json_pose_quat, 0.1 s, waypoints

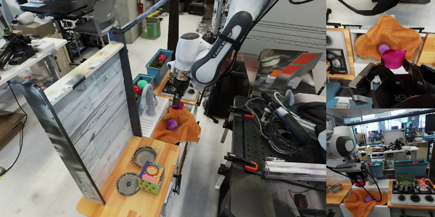R 611 -117 282, 8 -2 -100, -8 100 -2, 54. Camera 437 581 883, 25 -71 -66, -94 -34 1
{"arm": {"position": [0.611, -0.117, 0.282], "rotation": [0.042, -0.039, 0.998, -0.010], "gripper": 0.054}}

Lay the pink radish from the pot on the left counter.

{"arm": {"position": [0.592, -0.075, 0.284], "rotation": [0.046, 0.017, 0.999, -0.010], "gripper": 0.015}}
